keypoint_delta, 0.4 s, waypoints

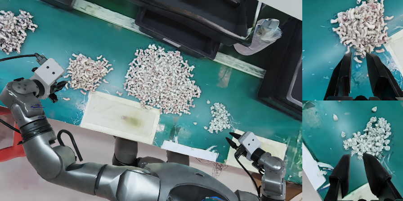R 435 655 -134, -38 82 42, 73 -1 68, 19. L -148 656 66, 42 85 32, 70 -7 -72, 20. Camera 735, 20 98 0, 98 -20 0

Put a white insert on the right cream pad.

R468536523493503474477505476 L499529512469517496475512489
